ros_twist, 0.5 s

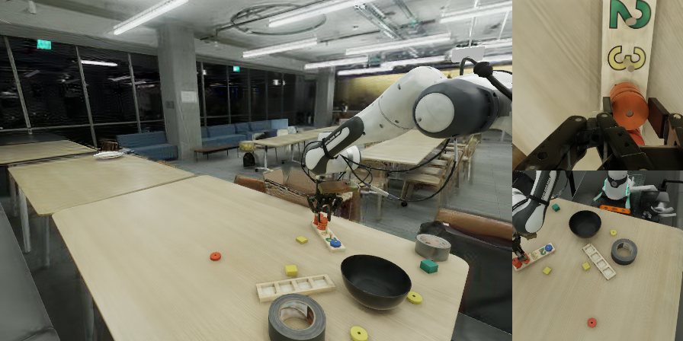R 645 -272 59, 0 -1 -100, 61 79 -1, 36. Camera 189 554 508, 69 -68 -26, -71 -71 -1

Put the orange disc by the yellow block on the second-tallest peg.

twist: {linear: {x: -0.004, y: 0.004, z: 0.003}, angular: {x: 0.01, y: 0.03, z: 0.01}}
gripper: {position: 0.024}
